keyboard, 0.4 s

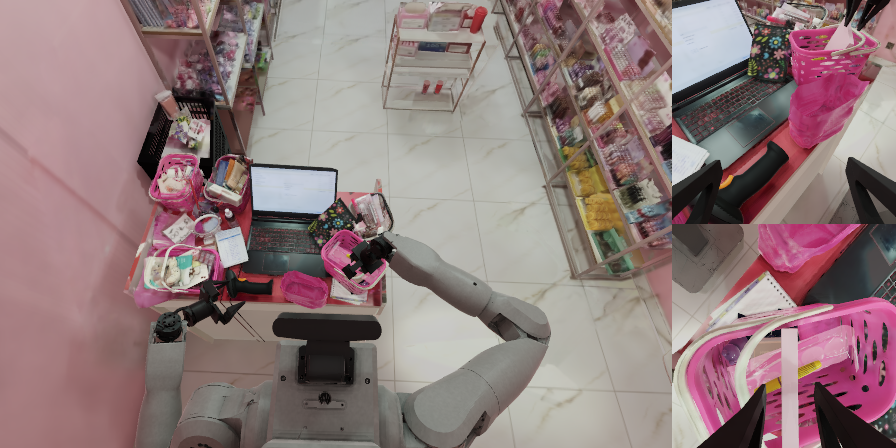R 102 1126 448, -32 95 5, -62 -25 74, 36. L -303 1079 327, 68 42 59, 65 0 -76, 89. Camera 1318, 2 88 48, 100 -2 0

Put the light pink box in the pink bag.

R> d1 f9 w4 x1
